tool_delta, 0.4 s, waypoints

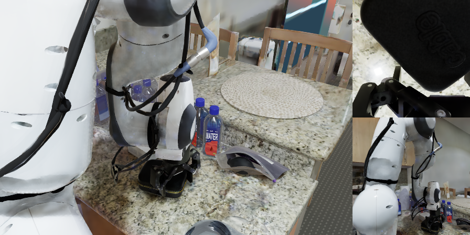R 0 627 643, 1 100 1, 83 -1 56, 88. Camera 659, 0 52 85, 100 0 0

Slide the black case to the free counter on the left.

R546486501501499455500
